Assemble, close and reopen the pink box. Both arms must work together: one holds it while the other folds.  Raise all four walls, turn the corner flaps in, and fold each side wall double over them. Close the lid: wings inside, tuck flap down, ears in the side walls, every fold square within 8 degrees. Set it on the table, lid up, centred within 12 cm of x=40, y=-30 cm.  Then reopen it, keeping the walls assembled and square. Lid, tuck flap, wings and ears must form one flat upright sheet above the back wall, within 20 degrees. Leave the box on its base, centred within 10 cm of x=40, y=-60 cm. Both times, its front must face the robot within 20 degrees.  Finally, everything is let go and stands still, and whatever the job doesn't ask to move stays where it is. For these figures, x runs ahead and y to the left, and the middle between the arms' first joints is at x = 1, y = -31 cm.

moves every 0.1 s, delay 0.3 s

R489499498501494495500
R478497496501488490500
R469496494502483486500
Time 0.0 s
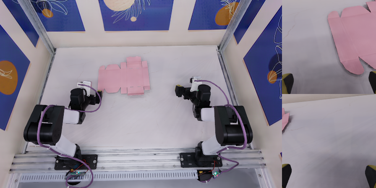C560 R563721392479540589597515516095 L427726387507547588599504490096

R464493494503480484500
R463487495505479484500
R462483497506478484500
R461481499506478484500
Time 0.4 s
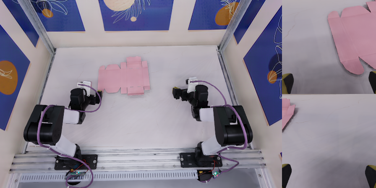C560 R558722390474544586596508525095 L427726387507547588599504490096

R461480500507477484500
R461481498506477483500
R462482497506477483500
R462482496506477484500
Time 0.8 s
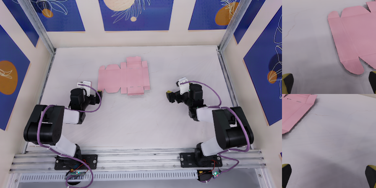C560 R547722387464547581590493544095 L427726387507547588599504490096

R462483496506477484500
R462488495505477484494
R462492494505477484494
R462498494504478484491
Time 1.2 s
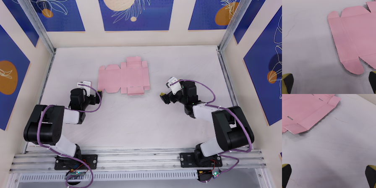C560 R537720386456552573576477561095 L427726387507547588599504490096

R463504494503478484493
R463507494502478483490
R464506494503478483494
R464505495503478483491
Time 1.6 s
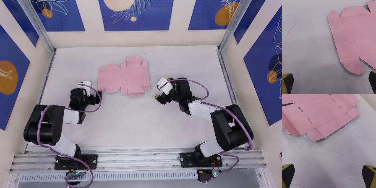C560 R525719384449556566556464574085 L427726387507547588599504490096

R465505494503479483493
R477503497503485487500
R480504497503487488494
R482504498502488488494
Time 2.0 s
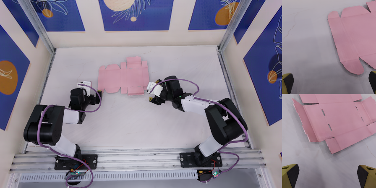C560 R514722382445563555532456583074 L427726387507547588599504490096

R479504499502488489500
R484500499502491492500
R488501499502492493494
R490501500501493493494
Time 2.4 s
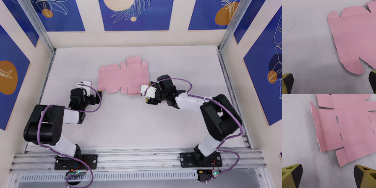C560 R508724380445568548515451586066 L427726387507547588599504490096

R487500501501493493500
R487499500501494493500
R488500499501494494500
R489501499501494494500
